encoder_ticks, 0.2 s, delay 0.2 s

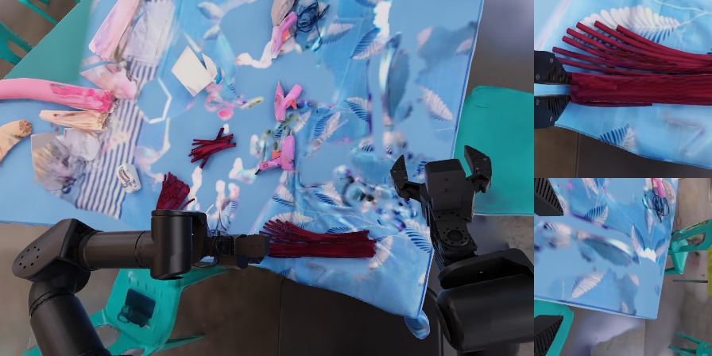R joints 3 -12 -10 -145 -33 83 -10, 479 -235 146, 79 12 -61, 14 -99 -2, 108. L joints 99 120 80 -141 65 80 -5, 241 189 22, 0 -3 -100, -100 -8 0, 11. Camera 289 -204 865, 17 41 -90, 7 -91 -41
2084,1907,1932,401,1677,2995,1930,108,3179,3416,2959,446,2786,2959,1996,11

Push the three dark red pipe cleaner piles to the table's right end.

2084,1907,1932,401,1677,2995,1930,108,3174,3564,2979,559,3011,2963,2190,11
